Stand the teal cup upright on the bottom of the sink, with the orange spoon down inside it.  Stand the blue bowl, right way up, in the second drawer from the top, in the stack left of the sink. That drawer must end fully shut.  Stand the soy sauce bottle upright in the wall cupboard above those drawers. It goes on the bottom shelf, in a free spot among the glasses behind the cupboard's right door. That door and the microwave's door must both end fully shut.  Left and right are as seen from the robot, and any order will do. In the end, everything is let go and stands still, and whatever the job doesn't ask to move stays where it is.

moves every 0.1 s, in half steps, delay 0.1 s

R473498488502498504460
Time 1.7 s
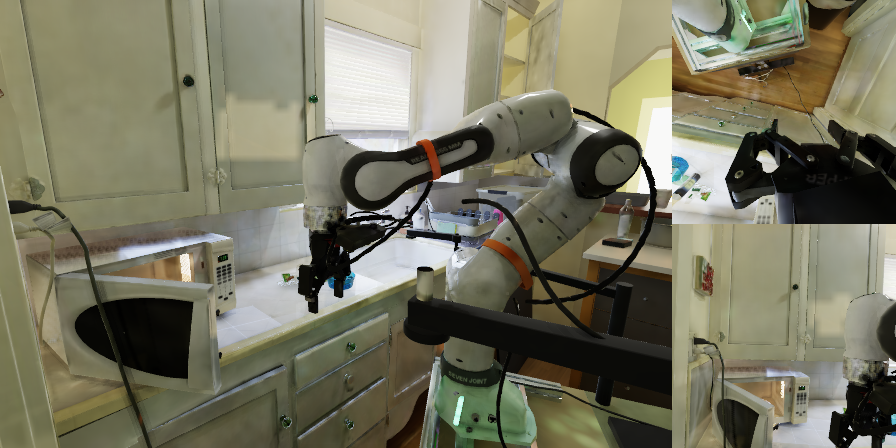C514 R499589419501600499445499417088e618507418

R448496475504496505460
R423494464506494508460
R409492457506494508460
R403492457506496508460
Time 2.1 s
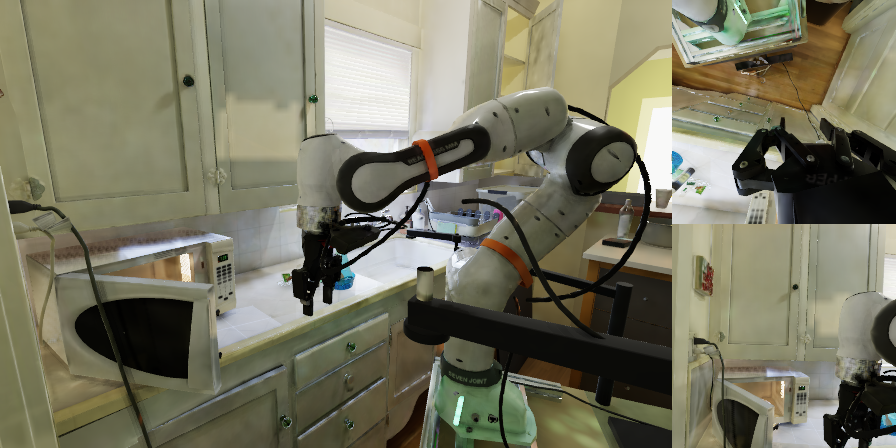C514 R493589415497600500447498415061e614505418

R400492461508496508460
R398492466508496508460
R398492466508496508464
R398492466508498509474
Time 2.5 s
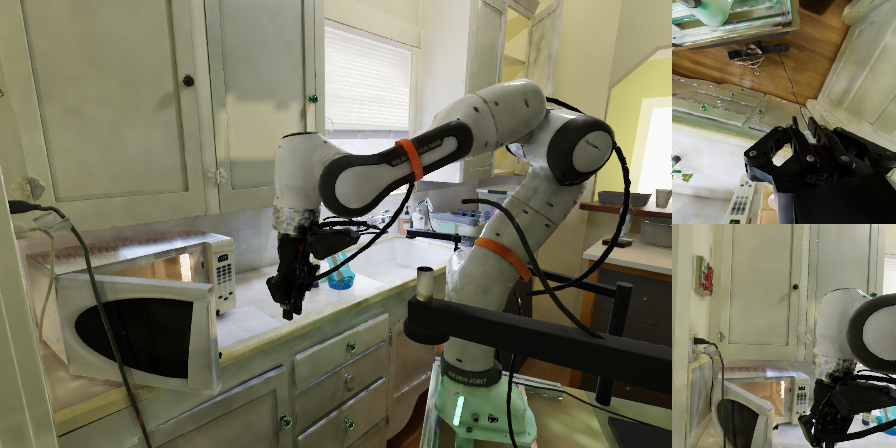C514 R482588409492600502451498413026e605501419

R397492464508498509484
R397490464508496509494
R397490464508496509500
R395490465508496509500
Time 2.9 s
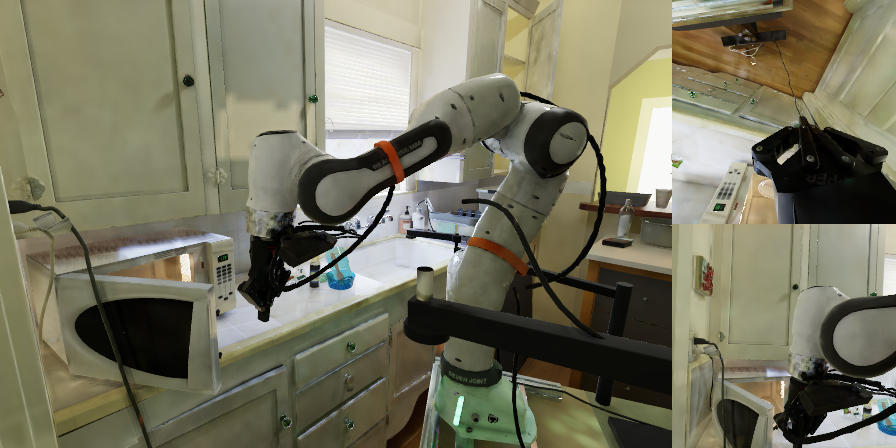C514 R467586402487599506454499411000e592498420

R393492466507498510500
R390494474506498508500
R389496481506500508500
R387500497504500509500
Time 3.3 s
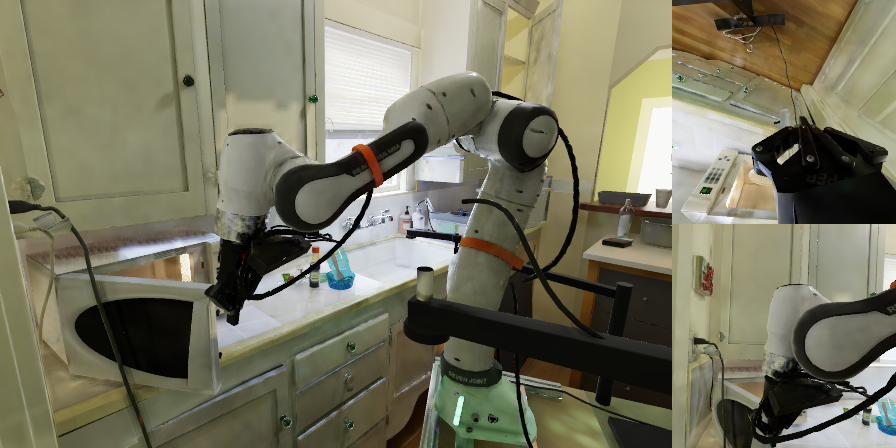C514 R455586398482598509456500410000e581497421

R385502506505502511500
R389504520503502512500
R392506527503504512500
R405504543502504510500
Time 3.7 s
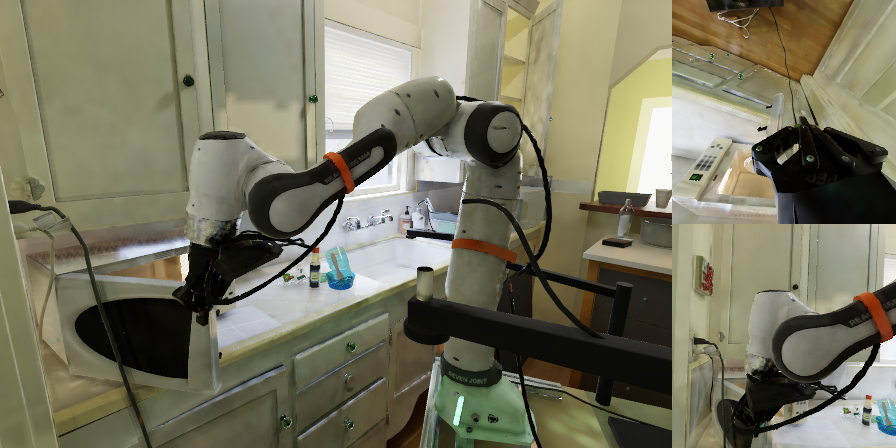C514 R439586399477596512457501410000e567498426

R416504558502504510500
R443500575502504510500
R464498588504504509500
R484496599506502508500
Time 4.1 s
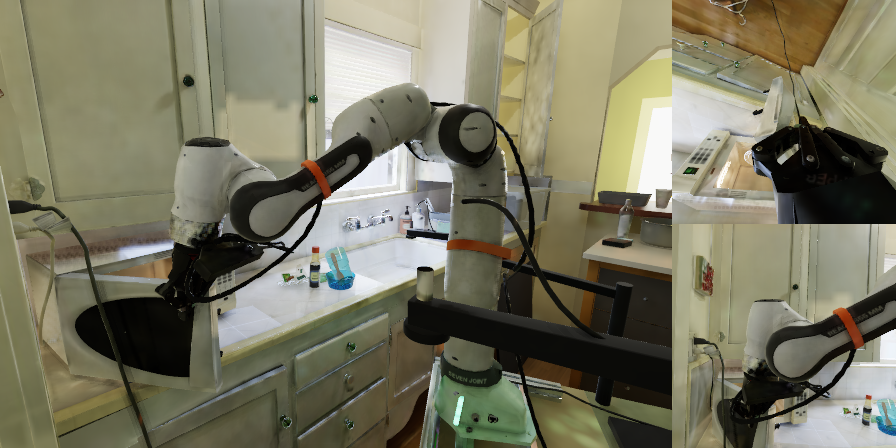C514 R428587407473595513455500411000e559499430

R497496604507500510500
R508496608510500513500
R517496610511502515500
R519494609513502516500
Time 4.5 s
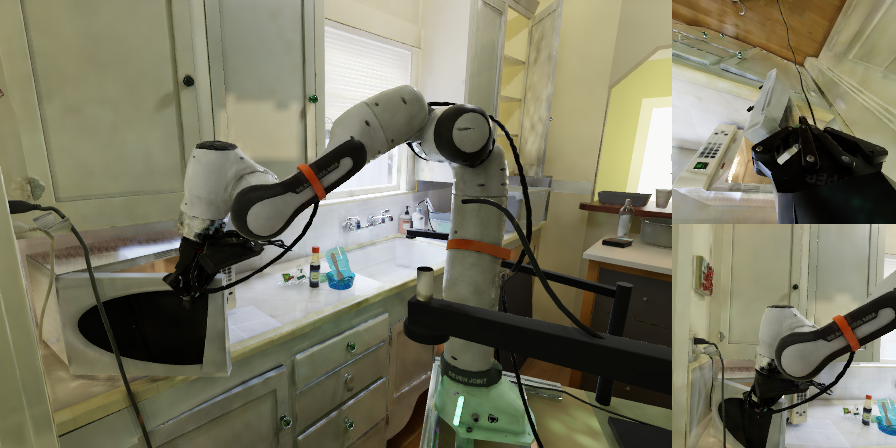C514 R425587419470594514453499412000e559499431

R520494611514504518500
R516492611514504518500
R514494612516504517500
R507494611516504517500
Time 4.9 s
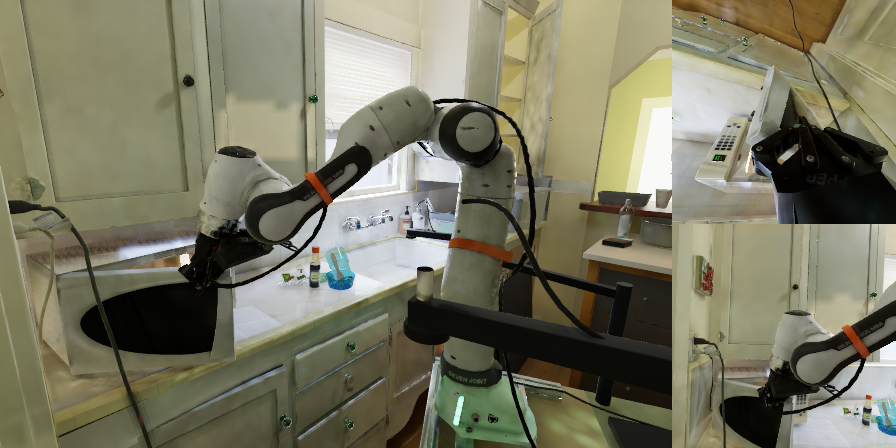C514 R425587435462591520450498413000e564498431

R501494608516504517500
R496494606514506518500
R491494604514508518500
R484496599512508519500
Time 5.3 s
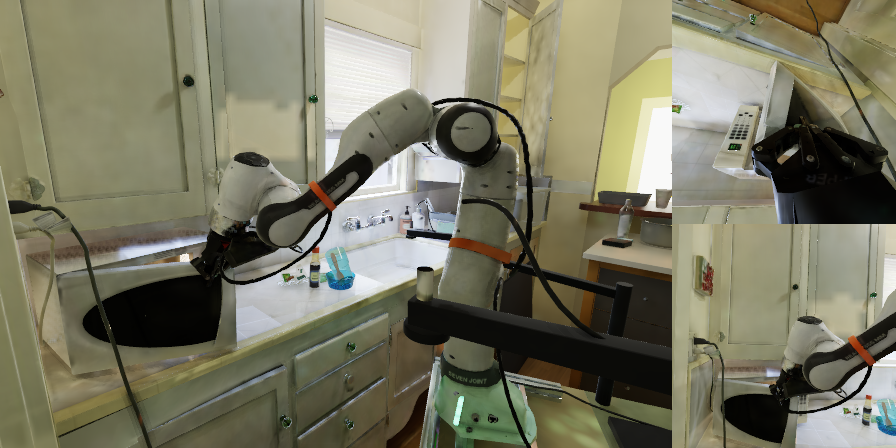C514 R423587451456586526448500414000e564498432

R476498595512508517500
R466500593510508518500
R459500592510508518500
R450498591510508518500
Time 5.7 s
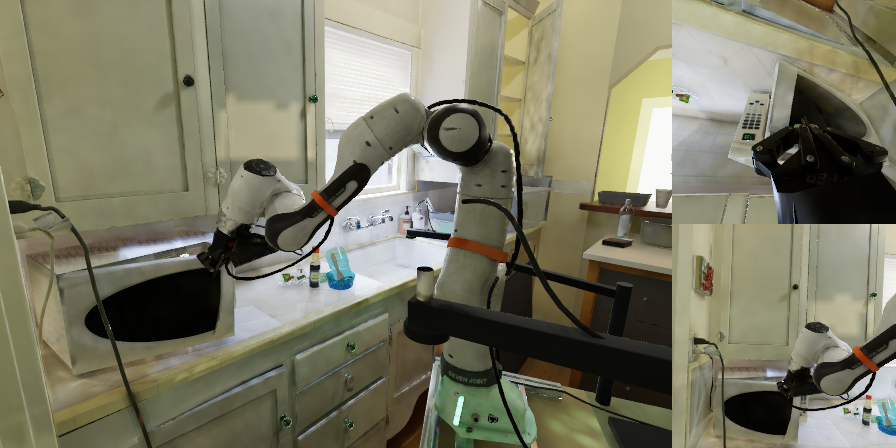C514 R420587465450580534445501416000e562498436

R443496590510508518500
R437496586507508517500
R436496578507506517500
R447496558504504514500
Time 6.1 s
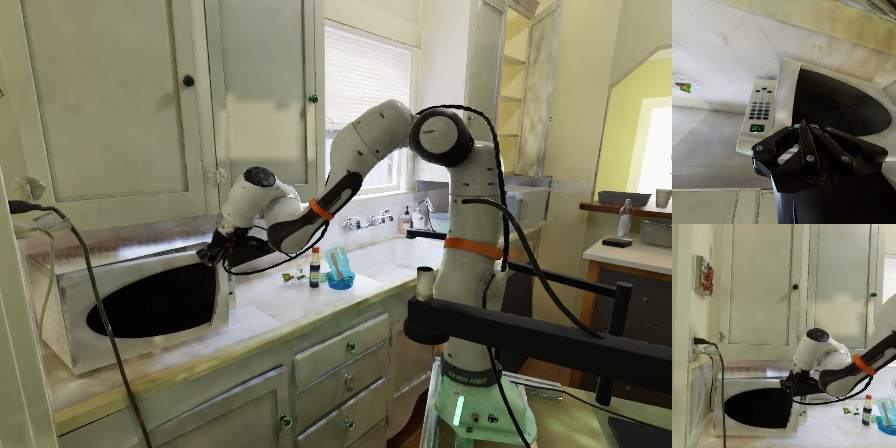C514 R414587477446574540442502419000e557500441

R452496545502502510500
R458496534501502506500
R461494530
R464494529
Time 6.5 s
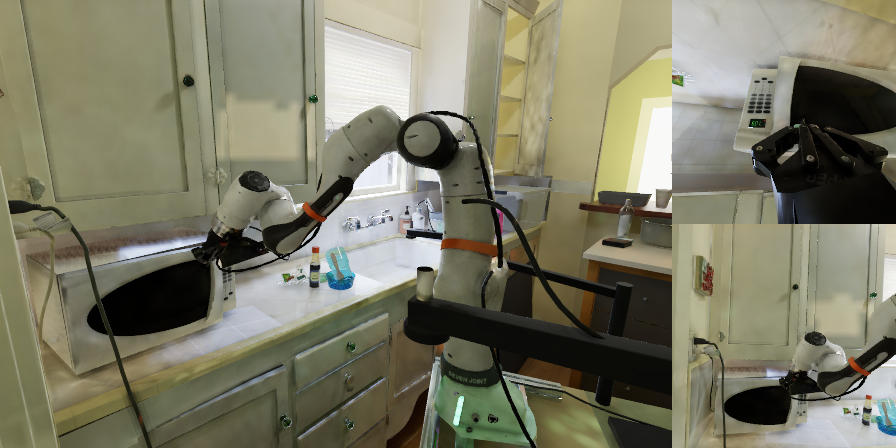C514 R408587483444572542441500420000e551503446

R468494527
R472496525
R479496522
R484496522
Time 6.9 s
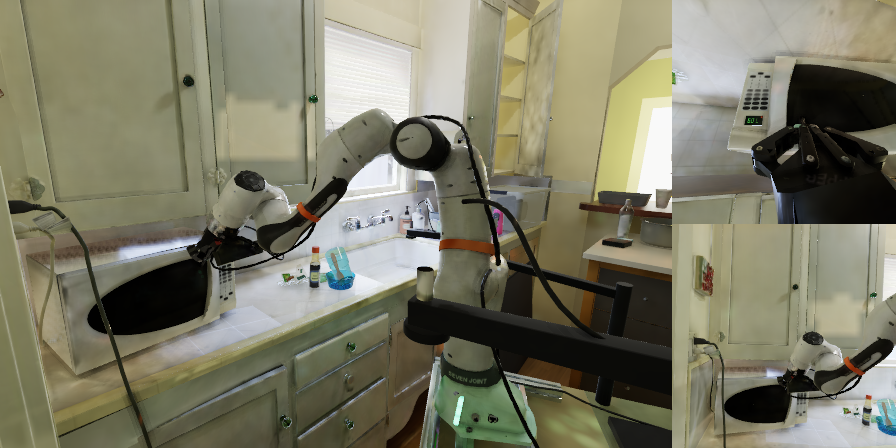C514 R404587486443571541440498420000e549504449

R484496522
R487496521
R485496522
R486498523506500498500
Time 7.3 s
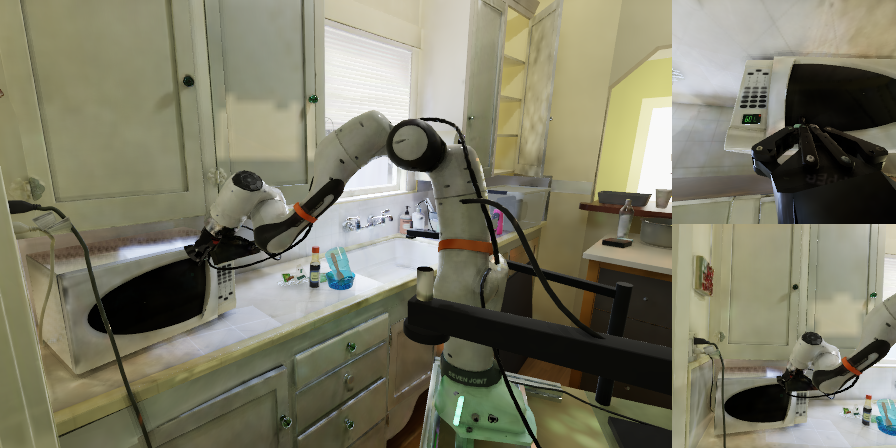C514 R402587487443571541440497420000e547505450

R488496523506498498500
R488496523506498498500
R488496523506498498500
R488496523506500498500
R488496523506500498500
R488496523506500498500
R488496523506500498500
R488496523506500498500
R488496523
R513482514506500499500
R535468506507502501500
R560456498509502500500
R584444492510504502500
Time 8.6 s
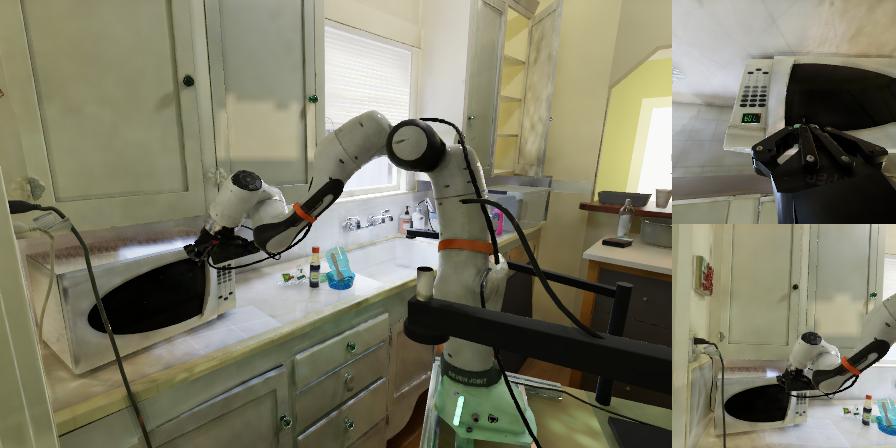C514 R402586487443571541440498420000e548505449

R613430490511502500540
R636418491512502497540
R646402509518496490540
R650392524523492483540
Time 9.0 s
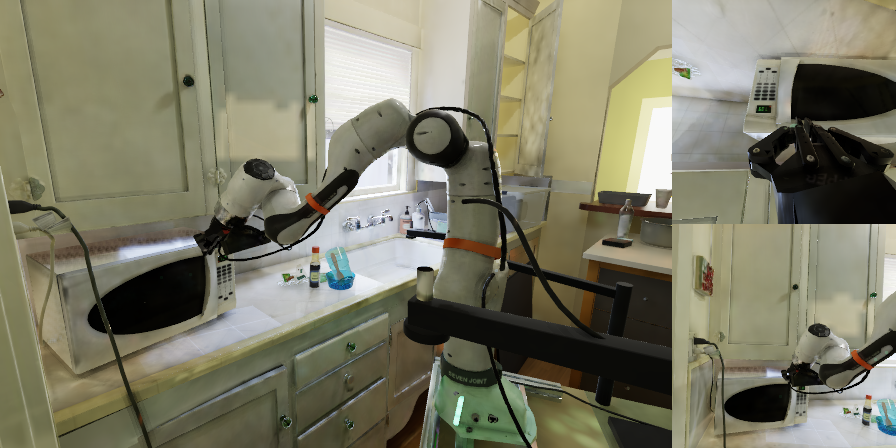C514 R412576485443569544440501420016e558500442

R617420523520492487540
R609420535524490479540
R606420543526486474535
R609406555527484466526
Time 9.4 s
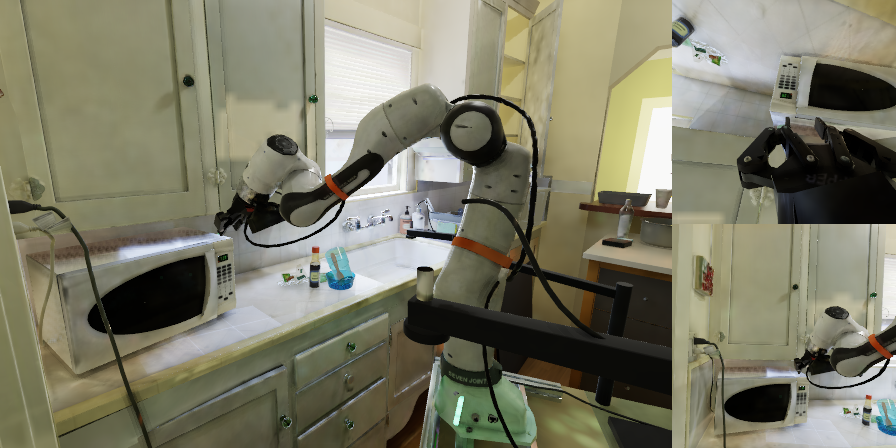C514 R427562489445568549444513418054e573497431

R613394560531482465516
R612388558531480465507
R609386555531478465500
R605386555528478464500
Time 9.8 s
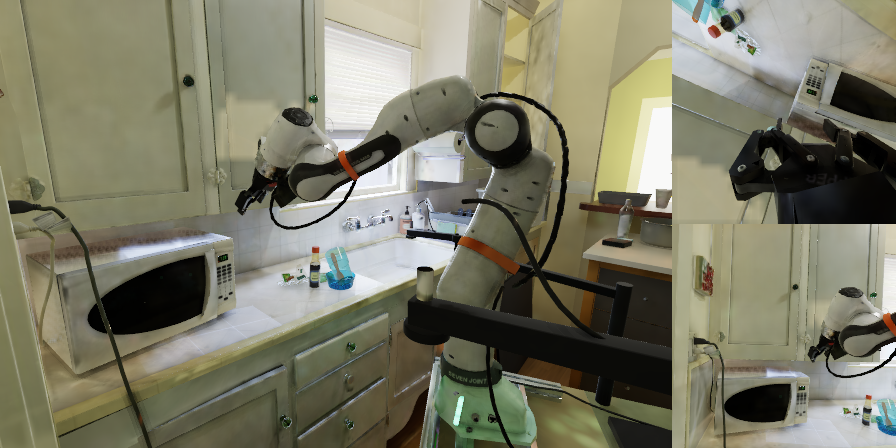C514 R441546499451568555454534418075e583497427

R603386556528478464500
R601386556528478464500
R597388558528478464500
R595388559528480464500
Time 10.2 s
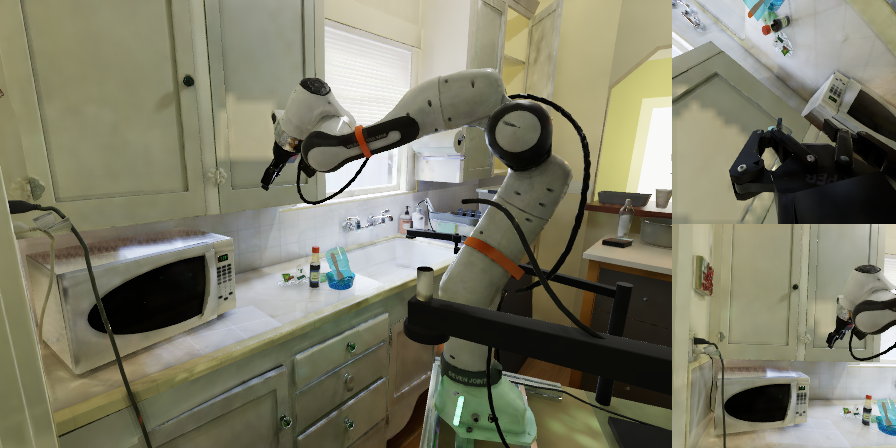C514 R453530508456566560467551420075e592497424

R592388560528480464500
R587386565529480468500
R583384571532480469500
R579384577536482471500
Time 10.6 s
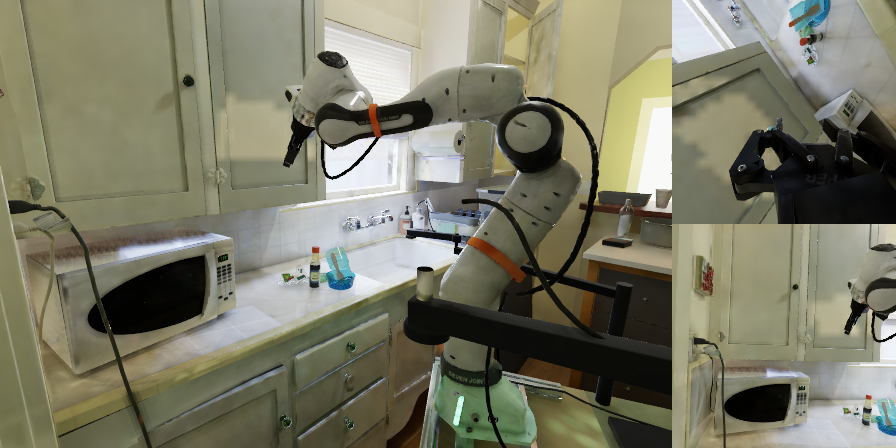C514 R468511518460563567486567428075e597499423

R575384581536484473500
R568384586538484477500
R561384589538484481500
R550382596539484485500
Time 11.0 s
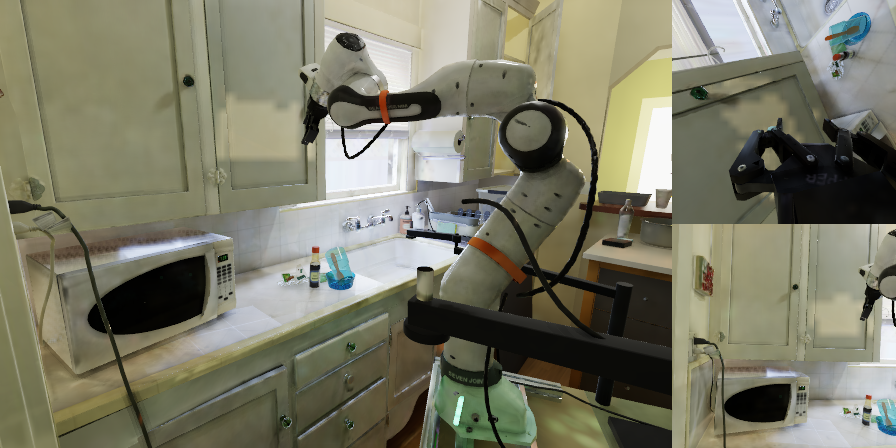C514 R479493531461555574499580440075e600499424

R543382599541484489500
R535382605544484492500
R529382607544486492500
R519394609541488493500
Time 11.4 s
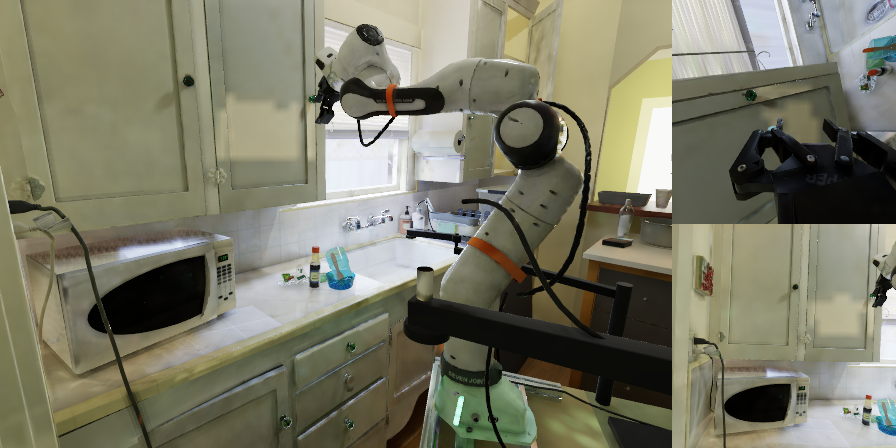C514 R486478543458543580505589455075e600499426

R510404609538488492500
R493426604530490494500
R480446600525492493500
R466468591517494495500
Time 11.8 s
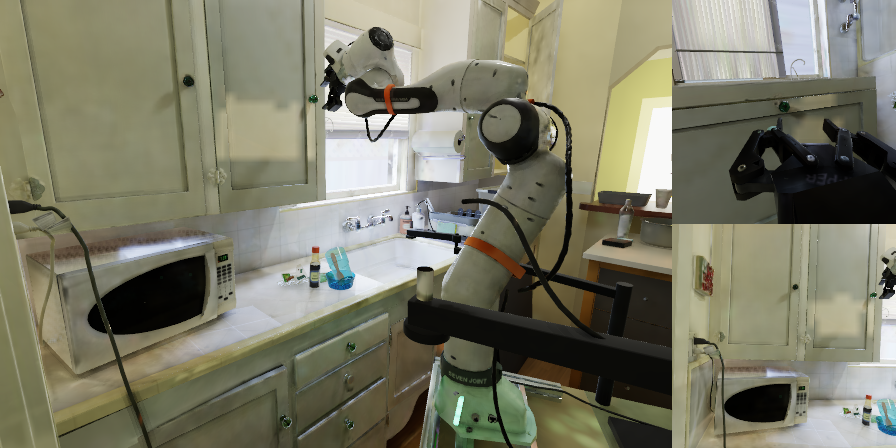C514 R491463560454527584509596474075e596498433

R461482580512496497500
R462488567507496497500
R472488545506498498500
R477488536506498498500
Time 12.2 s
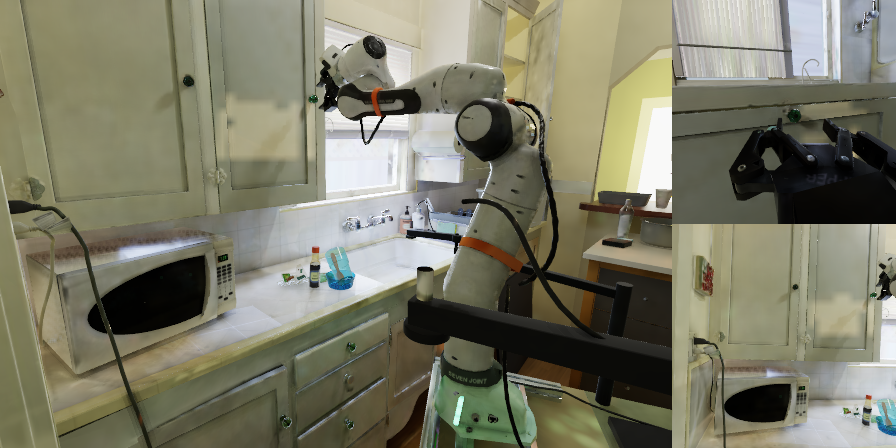C514 R487462570453524585510597478075e589497439

R481488532506498499500
R483492531
R484494529
R485494526
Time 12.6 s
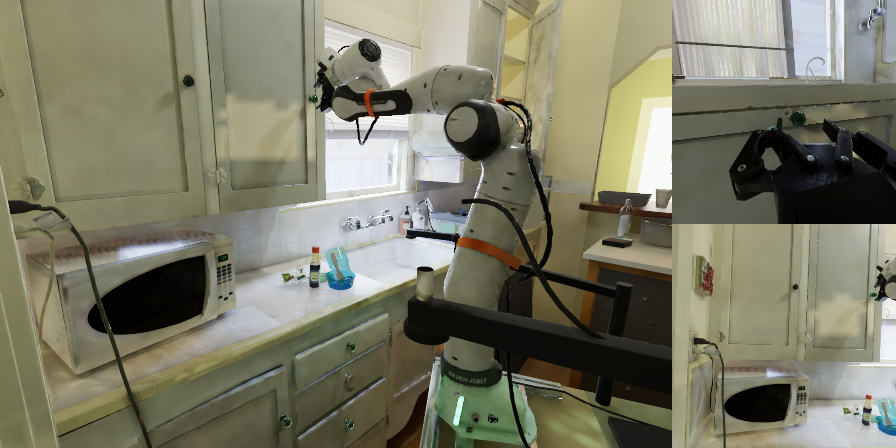C514 R484462575453523585510597479075e584497442

R486494523
R486494523
R488494523
R490494517
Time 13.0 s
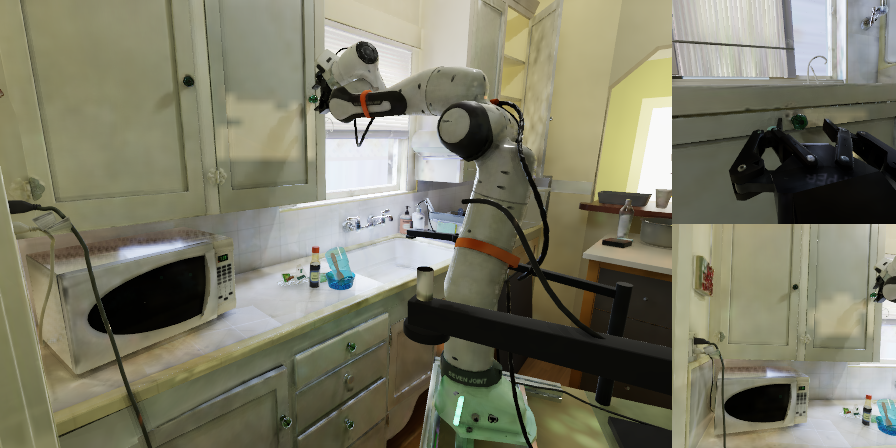C514 R482463578453523585510597479075e582497444

R492492512
R495490509
R496490506
R498490505
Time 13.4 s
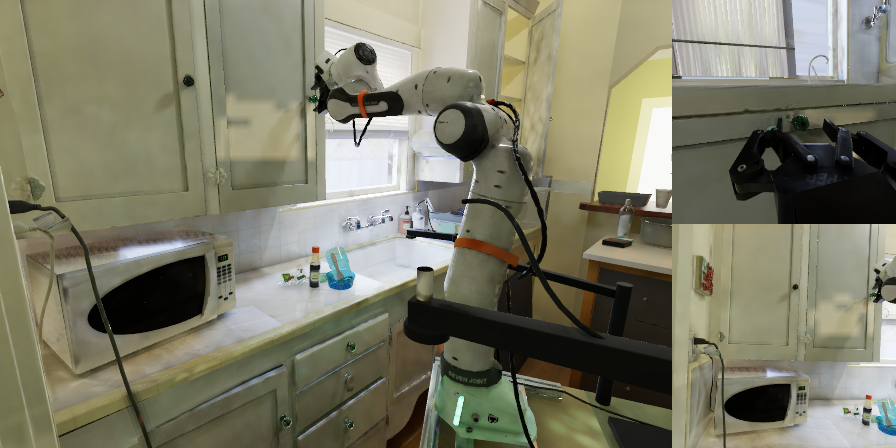C514 R481463579453523585510597479075e580497445

R498492505
R498494505
R499498503
R498498501
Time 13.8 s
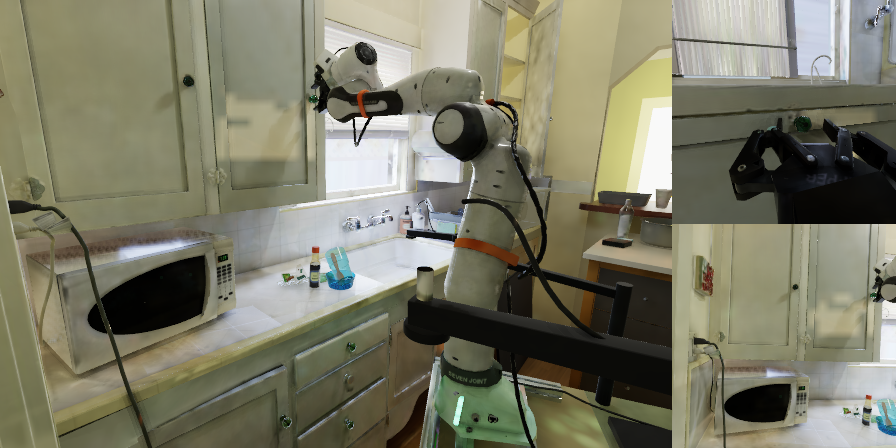C514 R481462580453522585511597480075e580497445

hold
hold
hold
R502502499500500500460
R500502500500500500460
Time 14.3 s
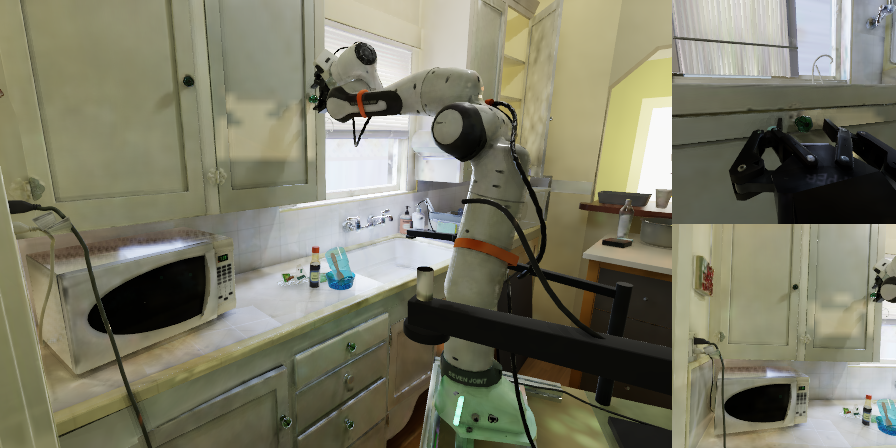C514 R481462580452522585511598481074e580497445

R500502500500500500460
R500502500500500500460
R500502500500500500460
R502502499500500500460
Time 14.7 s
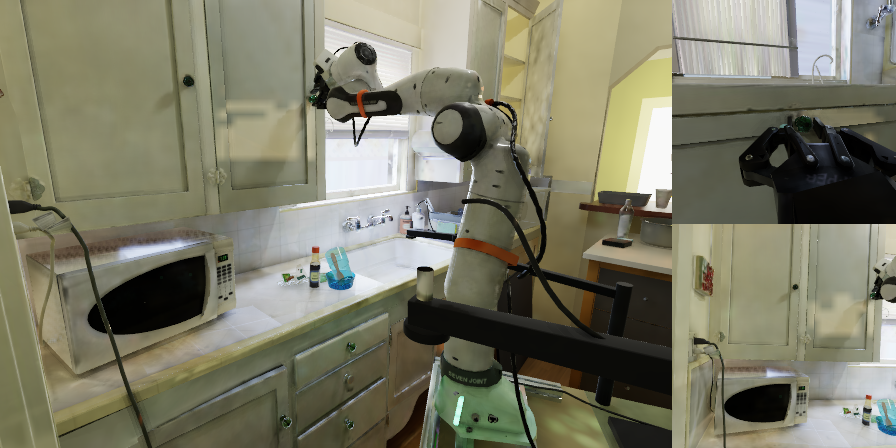C514 R481462580452522585511597481037e579497445

R502494499500500500467
R502492499500500500469
R502492499500500500469
R502492499500500500469
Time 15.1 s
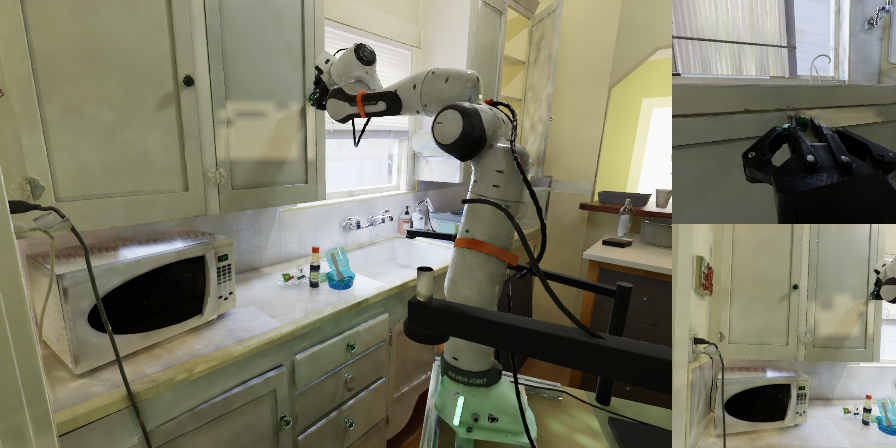C514 R481463580452523585511597480032e579497445

R502492499
R502492499
R502492499
R502492499
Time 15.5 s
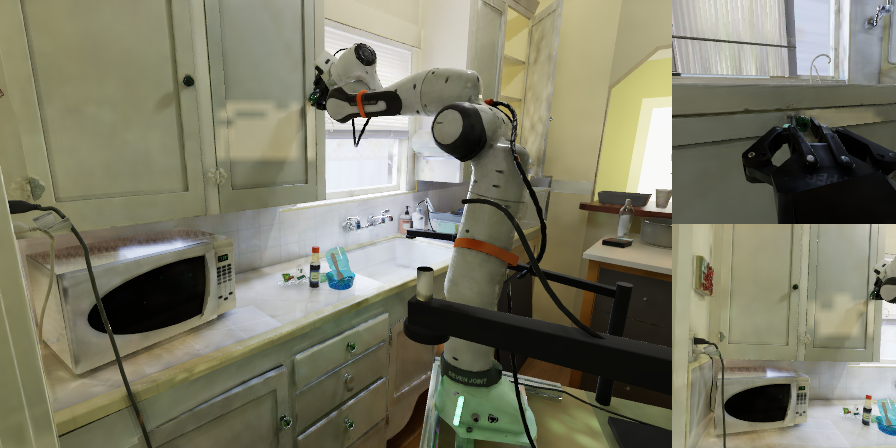C514 R481463580452523585511597480032e580497445

R516492478500498500490
R531494456
R547494434500496500490
R561494410500494500490
R568494396501494502490
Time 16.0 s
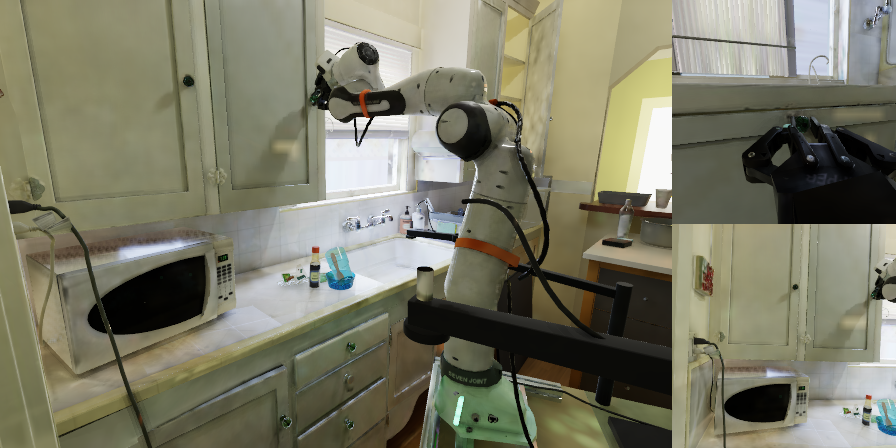C514 R483463578452523584512597480032e583497444

R569494387501492502490
R566494382502494504490
R562494381502494504490
R557494379502494504490
